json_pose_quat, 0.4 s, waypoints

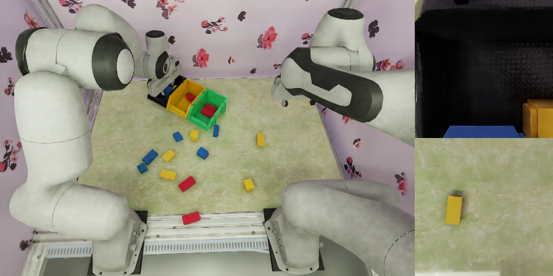R 327 -305 316, -2 -3 -100, 4 -100 3, 78. L 610 178 83, -3 0 -100, 82 -58 -2, 42. Camera -115 1 851, 51 -1 -86, -2 -100 0
{"right": {"position": [0.327, -0.305, 0.316], "rotation": [0.015, 1.000, 0.017, -0.009], "gripper": 0.078}, "left": {"position": [0.610, 0.178, 0.083], "rotation": [0.005, -0.888, -0.460, 0.013], "gripper": 0.042}}

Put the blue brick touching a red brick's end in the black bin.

{"left": {"position": [0.614, 0.177, 0.064], "rotation": [0.002, -0.882, -0.472, -0.001], "gripper": 0.023}}
